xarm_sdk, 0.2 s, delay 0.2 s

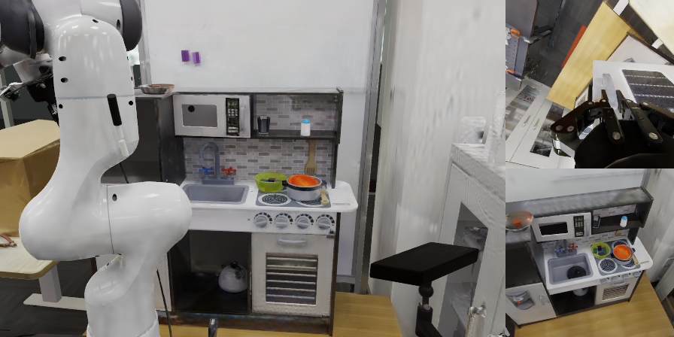R 488 314 287, 15 -26 -95, 86 51 0, 19. Camera -571 -264 537, 95 6 -30, 6 -100 0
arm.set_servo_cartesian([488.4, 313.9, 287.0, -179.8, 17.3, 121.0])
arm.set_gripper_position(184)

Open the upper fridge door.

arm.set_servo_cartesian([475.6, 384.1, 288.0, -179.8, 17.7, 104.0])
arm.set_gripper_position(0)
